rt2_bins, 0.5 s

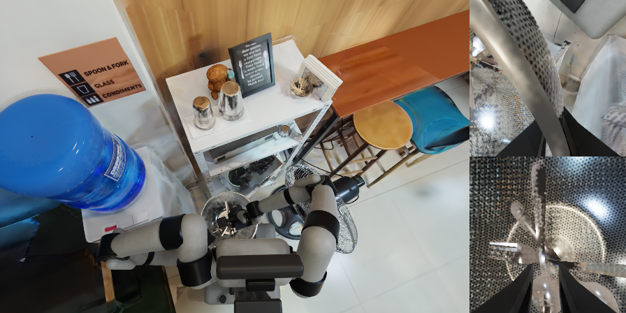R 159 58 -519, -12 39 -91, 95 30 0, 23. L 103 170 -525, 35 -21 -91, -53 76 -38, 12. Camera 36 56 680, 36 -2 -93, -3 -100 1

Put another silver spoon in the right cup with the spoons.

0 119 145 118 142 133 141 187 128 128 128 128 128 128 255
